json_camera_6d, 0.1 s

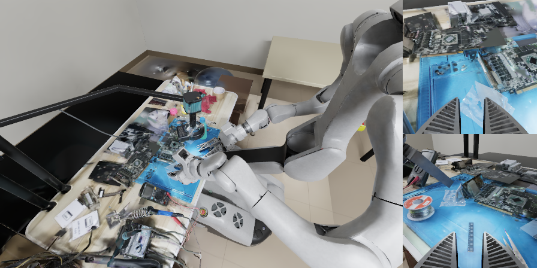R 10 102 892, -84 52 14, -33 -70 64, 38. L -128 169 791, -56 20 80, 57 -61 55, 35. Camera 748, 0 -67 -74
{"right": {"position": [0.010, 0.102, 0.892], "rotation": [-0.431, -0.489, -0.758, -0.328, -0.698, 0.636], "gripper": 0.038}, "left": {"position": [-0.128, 0.169, 0.791], "rotation": [-0.601, -0.767, -0.227, 0.570, -0.610, 0.551], "gripper": 0.035}}

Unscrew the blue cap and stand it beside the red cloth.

{"right": {"position": [0.014, 0.094, 0.888], "rotation": [-0.431, -0.481, -0.763, -0.328, -0.704, 0.629], "gripper": 0.044}, "left": {"position": [-0.105, 0.162, 0.779], "rotation": [-0.588, -0.775, -0.230, 0.584, -0.604, 0.542], "gripper": 0.047}}
